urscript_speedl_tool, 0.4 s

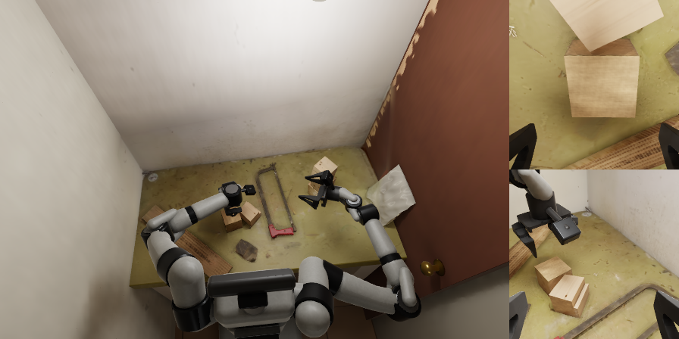R 166 989 564, -91 21 35, 37 2 93, 89. L -136 1145 567, -4 100 -1, 31 0 -95, 88. Camera 1304, -2 84 55, 100 3 0

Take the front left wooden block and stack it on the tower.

speedl(in_tool([0.000, 0.000, 0.000, 0.00, 0.00, 0.00]), a=5) # right
rq_move(0) # right
speedl(in_tool([0.003, 0.005, 0.033, 0.00, 0.01, 0.00]), a=5) # left
rq_move(1) # left
